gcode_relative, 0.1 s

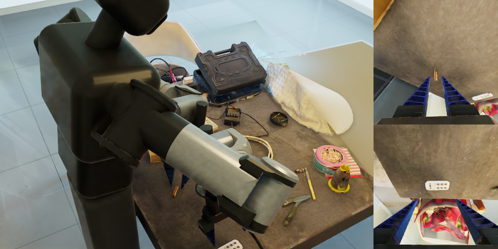R 198 -288 74, 0 -21 -98, 100 0 0, 101. L 188 -20 35, -19 -10 -98, 66 -75 -5, 33. Camera -250 -803 1019, 40 66 -63, 86 -52 0

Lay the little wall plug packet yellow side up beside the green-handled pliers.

T1 G91 G1 X0.0 Y0.0 Z0.0 A0.0 B0.0 C0.0 S100.7
T2 G91 G1 X0.4 Y0.0 Z-3.7 A0.0 B0.0 C0.0 S32.3
